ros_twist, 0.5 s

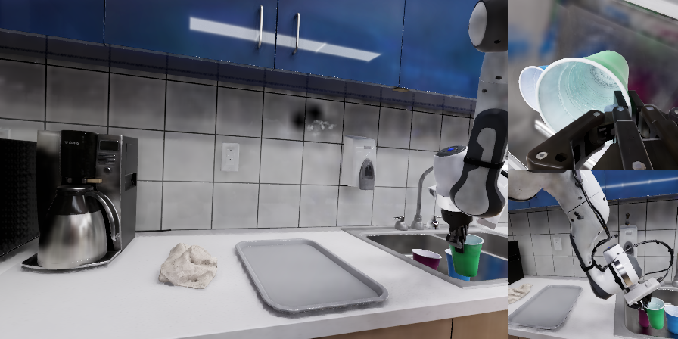R 503 -419 62, 16 -46 -87, -30 82 -49, 9. Camera -61 439 311, 96 -28 -4, -27 -96 5

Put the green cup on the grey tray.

twist: {linear: {x: -0.015, y: 0.117, z: 0.060}, angular: {x: 0.06, y: 0.01, z: 0.00}}
gripper: {position: 0.009}
